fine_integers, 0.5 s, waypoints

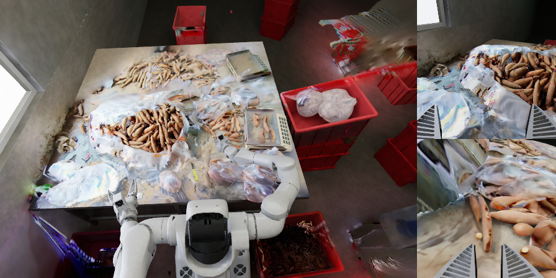R 715 -79 65, 77 22 -60, 41 -89 21, 34. L 273 440 325, 84 40 -37, 44 -90 0, 119. Camera -169 -12 1364, 56 0 -83, -4 -100 -3
71522,-7893,6489,-27013,-7443,-14063,3422,27333,43951,32476,-23502,-5423,-15958,11910

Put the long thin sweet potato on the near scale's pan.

76071,-6777,2933,-27238,-7191,-14075,3384,27338,43946,32481,-23511,-5403,-15965,11909
